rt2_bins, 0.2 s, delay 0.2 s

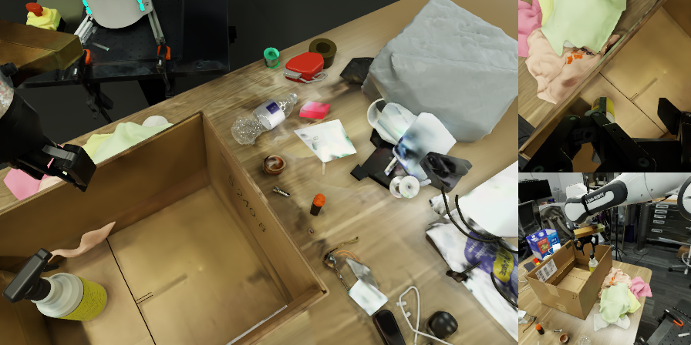R 660 99 341, -6 -3 -100, 31 95 -4, 57. Camera 876 348 739, -45 3 -89, 7 100 0

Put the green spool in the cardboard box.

0 90 155 121 128 129 142 61
